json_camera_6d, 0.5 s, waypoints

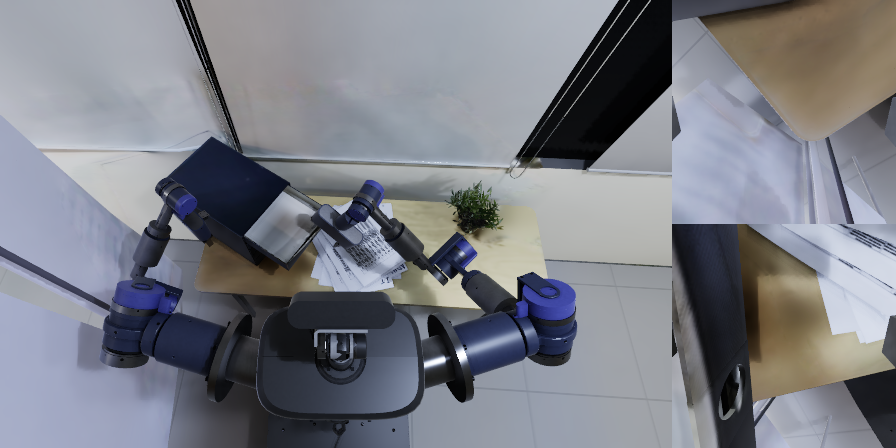R -36 38 1311, -31 22 93, 76 64 10, 90. L -466 37 1339, 0 44 90, 73 61 -30, 90. Camera 1420, -1 -45 -89
{"right": {"position": [-0.036, 0.038, 1.311], "rotation": [0.571, -0.736, 0.364, 0.761, 0.640, 0.102], "gripper": 0.090}, "left": {"position": [-0.466, 0.037, 1.339], "rotation": [0.680, -0.657, 0.326, 0.733, 0.610, -0.300], "gripper": 0.090}}

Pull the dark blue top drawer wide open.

{"right": {"position": [-0.012, 0.053, 1.303], "rotation": [0.566, -0.735, 0.374, 0.752, 0.646, 0.132], "gripper": 0.090}, "left": {"position": [-0.467, 0.036, 1.338], "rotation": [0.680, -0.657, 0.326, 0.733, 0.610, -0.300], "gripper": 0.090}}
